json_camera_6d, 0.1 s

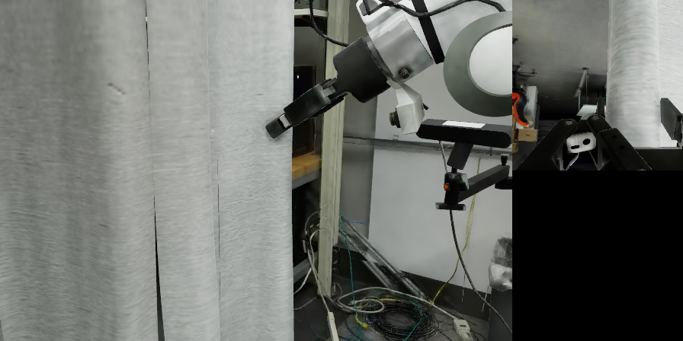R 35 -64 679, -76 49 42, -35 23 -91, 54. Camera 544, 0 -97 -24
{"arm": {"position": [0.035, -0.064, 0.679], "rotation": [0.538, 0.843, 0.002, -0.355, 0.228, -0.907], "gripper": 0.054}}

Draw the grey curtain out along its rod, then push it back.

{"arm": {"position": [0.056, -0.072, 0.710], "rotation": [0.538, 0.843, 0.000, -0.356, 0.226, -0.907], "gripper": 0.014}}
